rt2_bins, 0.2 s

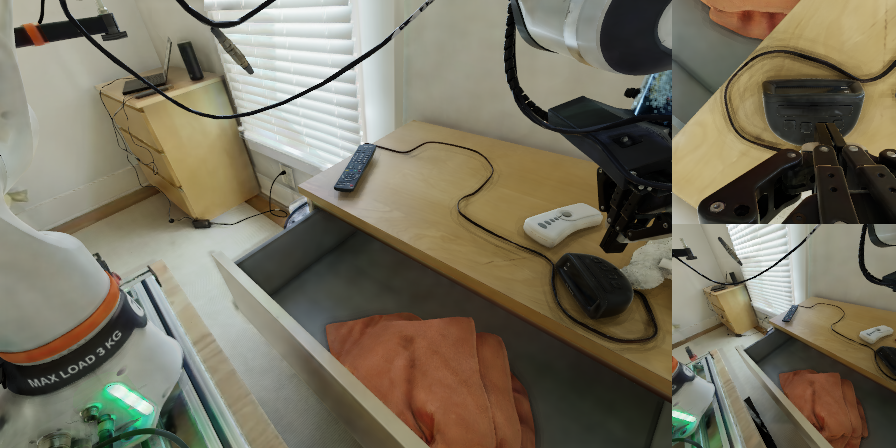R 562 -354 97, 0 1 -100, 67 74 0, 0. Camera 111 -383 422, 45 64 -62, 76 -64 -12

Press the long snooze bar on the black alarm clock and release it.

0 128 128 124 128 128 128 254
